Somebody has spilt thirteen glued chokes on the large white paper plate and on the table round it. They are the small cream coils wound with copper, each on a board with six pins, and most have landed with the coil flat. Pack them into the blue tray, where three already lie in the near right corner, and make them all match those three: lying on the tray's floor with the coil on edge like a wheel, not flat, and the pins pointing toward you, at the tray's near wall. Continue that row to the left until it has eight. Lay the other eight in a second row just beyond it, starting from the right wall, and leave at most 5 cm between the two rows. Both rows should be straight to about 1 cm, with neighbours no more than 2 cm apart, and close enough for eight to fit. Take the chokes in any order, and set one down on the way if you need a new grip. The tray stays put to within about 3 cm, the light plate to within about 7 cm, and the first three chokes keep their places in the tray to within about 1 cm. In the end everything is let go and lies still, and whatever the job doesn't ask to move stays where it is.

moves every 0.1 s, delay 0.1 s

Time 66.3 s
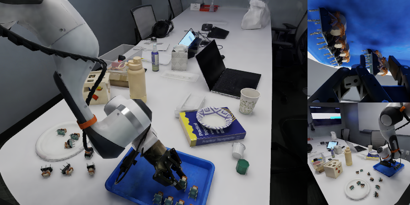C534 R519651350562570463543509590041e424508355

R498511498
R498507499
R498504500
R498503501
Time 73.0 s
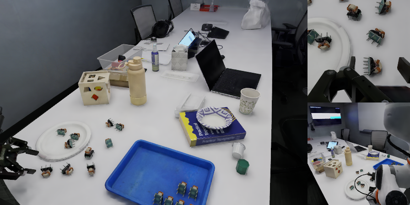C534 R393642369565569530523519405069e375483328

R500503500
hold
hold
hold
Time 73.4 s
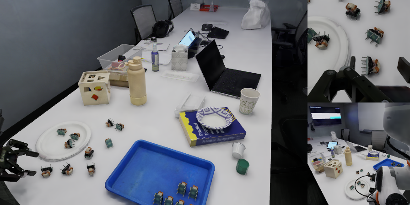C534 R393643369566569530524519405069e374484329

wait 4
R499509501500500502500
R499519504500500503500
R500528506500500503500
R502536509
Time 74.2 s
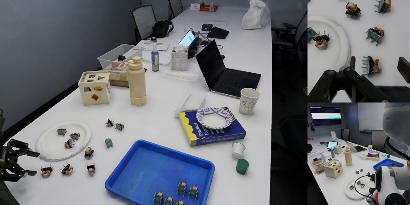C534 R393644369566569530524518405069e373486329

R503538510
R504539509
R504533507
R503527506501500503500
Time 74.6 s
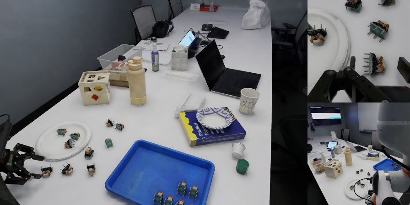C534 R394652372566569529524517405069e370492334

R503515503501500502500
R504505501501501501500
R503502500
R502501500
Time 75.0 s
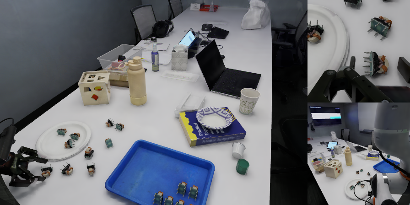C534 R395656372567569529524517404069e368496336

R502501500
hold
R502501500502501502460
R501501500502501502460
R501501499501500501460
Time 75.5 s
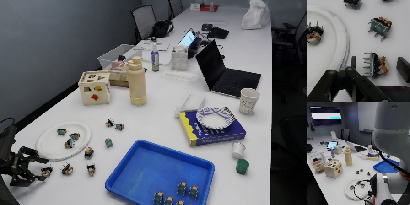C534 R396656373567569529524518404057e368496336

R500501498500500501460
R499502497500500501460
R498502497500500501460
R501487494499500499460
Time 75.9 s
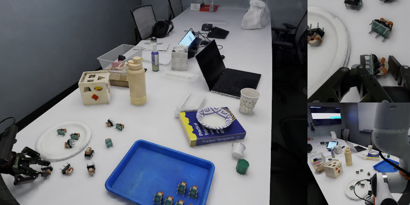C534 R396656373566569530524519405041e369495337

R504473492499500498460
R505461491
R505452492
R504452494
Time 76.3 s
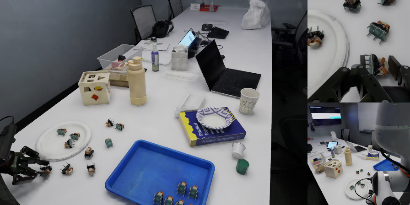C534 R396651372566569530523519405041e371491334

R503456495498500497490
R500474499498500498490
R497491502498500500490
R498498502
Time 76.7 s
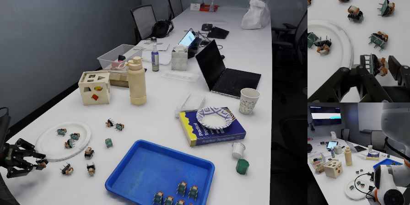C534 R396644372565569531523520405041e375485330

hold
hold
hold
R498500500
hold
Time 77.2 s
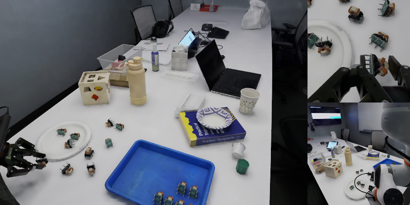C534 R396643372565569531523520405041e375485330

hold
hold
hold
hold
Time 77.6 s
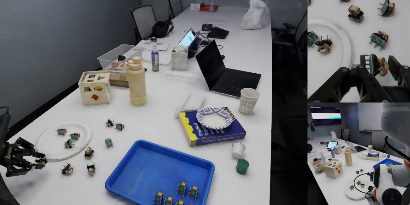C534 R395643372566569530524518405041e375485330

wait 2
R504496499502503502490
R507493497504506505490
R516487495509513508490
R525480493514520511490
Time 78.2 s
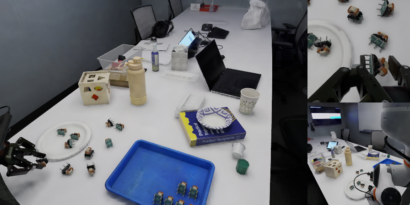C534 R397643372566570528519520404041e377484330

R539474490521530514490
R550471488526538516490
R559472486530545517490
R564475485532549517490
